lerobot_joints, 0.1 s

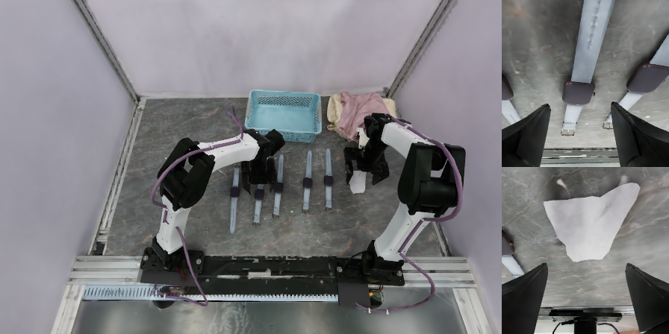R joints -3 110 75 -56 1 0, 311 -322 43, -2 0 -100, -4 -100 0, 86. L joints -42 118 85 -56 -1 -51, 258 40 34, 2 -1 -100, 15 -99 2, 68. Camera -128 25 869, 50 6 -87, 6 -100 -3
{"right_j1.pos": -2.9, "right_j2.pos": 110.1, "right_j3.pos": 75.0, "right_j4.pos": -56.2, "right_j5.pos": 1.0, "right_j6.pos": -0.1, "right_grip.pos": 99, "left_j1.pos": -41.5, "left_j2.pos": 118.0, "left_j3.pos": 85.2, "left_j4.pos": -56.2, "left_j5.pos": -0.7, "left_j6.pos": -50.5, "left_grip.pos": 79}

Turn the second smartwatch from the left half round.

{"right_j1.pos": -2.9, "right_j2.pos": 110.1, "right_j3.pos": 75.0, "right_j4.pos": -56.2, "right_j5.pos": 1.0, "right_j6.pos": 0.0, "right_grip.pos": 100, "left_j1.pos": -41.4, "left_j2.pos": 120.7, "left_j3.pos": 84.1, "left_j4.pos": -54.3, "left_j5.pos": -0.4, "left_j6.pos": -50.4, "left_grip.pos": 79}
